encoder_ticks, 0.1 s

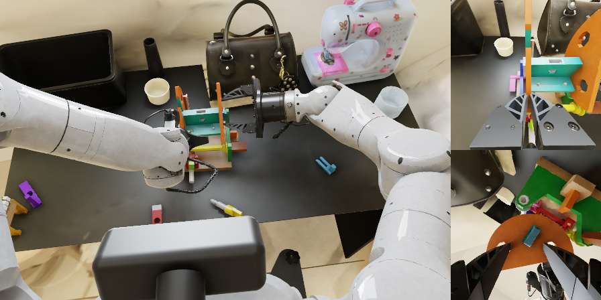R joints -20 -55 -15 -47 -126 50 -44, 538 -67 147, 16 95 -27, -85 0 -52, 59. L joints -21 -74 50 -109 -154 -24 42, 487 47 116, 65 -7 -76, -2 -100 8, 8. Camera 0 -27 856, 51 -4 -86, -7 -100 0
1816,1426,1876,1516,617,2622,1551,59,1810,1206,2618,805,295,1769,2527,8

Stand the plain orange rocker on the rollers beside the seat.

1816,1426,1876,1515,616,2621,1552,19,1810,1206,2618,805,295,1769,2527,0
